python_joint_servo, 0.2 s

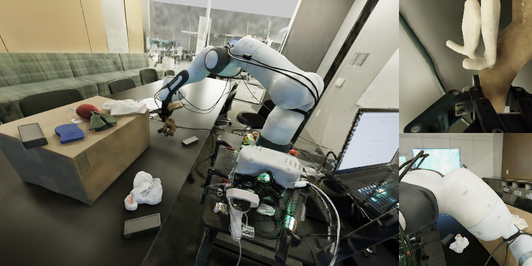R joints -32 71 7 -68 -9 147 -2, 678 -350 84, 12 -5 -99, 37 93 0, 28. Camera 195 564 627, 17 -84 -52, -95 -29 15
arm.servo_j([-0.563, 1.239, 0.115, -1.193, -0.154, 2.568, -0.034])
arm.gripper.move(0.028)

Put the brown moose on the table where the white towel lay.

arm.servo_j([-0.528, 0.998, 0.103, -1.610, -0.163, 2.753, 0.036])
arm.gripper.move(0.000)
